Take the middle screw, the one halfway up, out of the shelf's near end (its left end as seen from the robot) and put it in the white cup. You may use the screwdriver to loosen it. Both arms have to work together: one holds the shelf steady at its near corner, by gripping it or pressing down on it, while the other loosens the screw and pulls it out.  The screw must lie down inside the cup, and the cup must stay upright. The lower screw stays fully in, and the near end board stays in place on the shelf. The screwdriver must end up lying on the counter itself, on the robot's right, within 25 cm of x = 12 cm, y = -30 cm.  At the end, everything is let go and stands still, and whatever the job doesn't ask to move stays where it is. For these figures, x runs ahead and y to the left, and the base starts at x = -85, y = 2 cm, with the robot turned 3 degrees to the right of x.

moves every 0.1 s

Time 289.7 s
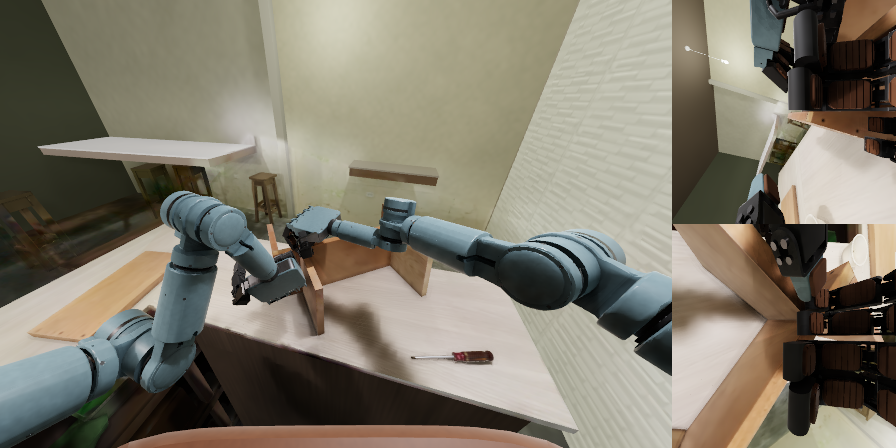C530 R474591376499600501553501415000e560539299 L451588359451477584546575547125e431584298 E500530

L501502500
L501502500499500500500
L500502501e497498503
L500502501499501500496
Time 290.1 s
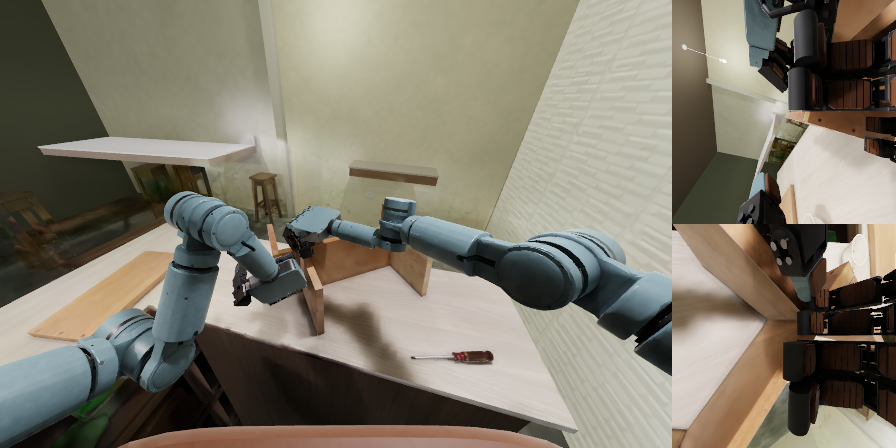C530 R474591376499600501553501415000e560539299 L452589359451479584546576546121e431584299 E500530

L500502501
L500502500499500499500
L500502500
hold
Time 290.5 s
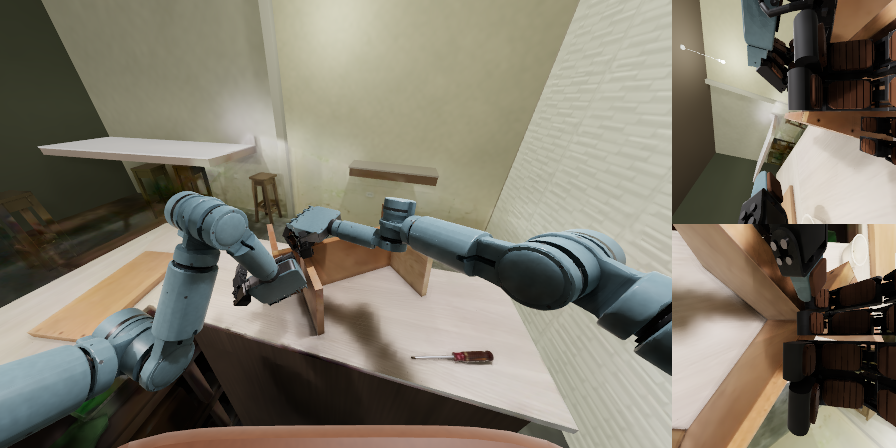C530 R474591376499600501553501415000e560539299 L452589359451479585547576546117e430584299 E500530

Re504498503
Re504498503
hold
hold
